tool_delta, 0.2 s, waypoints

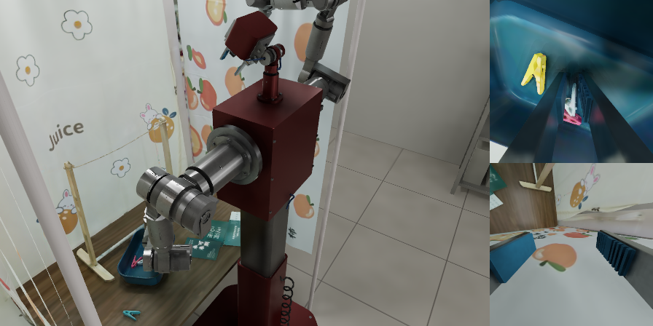R -55 509 1382, -48 82 30, -66 -57 49, 74. L -350 1119 944, -13 98 16, 20 19 -96, 14. Camera 1142, 0 58 82, 100 0 0

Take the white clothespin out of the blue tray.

L500500504500500501498
